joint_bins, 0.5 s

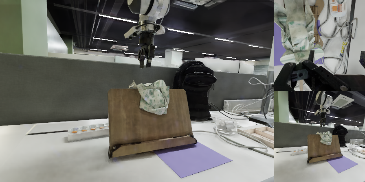R joints 7 26 -8 -82 4 108 90, 692 13 357, 1 1 -100, 100 -2 1, 82. Camera 50 318 309, 92 -38 -11, -38 -92 5

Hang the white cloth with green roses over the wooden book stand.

128 128 128 130 128 126 127 255
